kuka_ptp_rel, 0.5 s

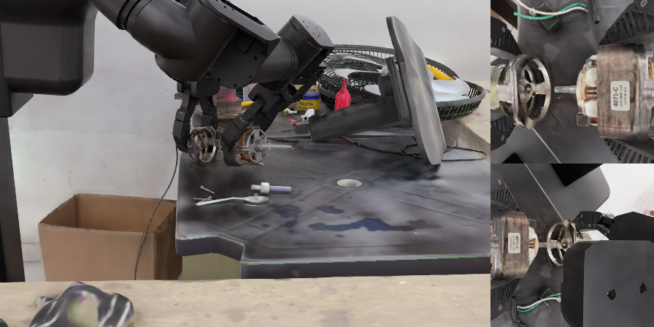R joints -53 -25 75 -85 -6 3 81, 312 69 52, -47 39 -79, 64 77 0, 77. L joints -43 52 -69 -118 144 68 86, 224 152 24, -8 4 -100, -66 -75 3, 64. Camera 232 -1278 428, 7 95 -30, 100 -7 0

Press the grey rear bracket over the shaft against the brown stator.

R: GRIP(36.6)
L: PTP_REL {A1 2.84, A2 2.41, A3 3.02, A4 -3.62, A5 -5.80, A6 -0.51, A7 -4.64}
L: GRIP(72.2)
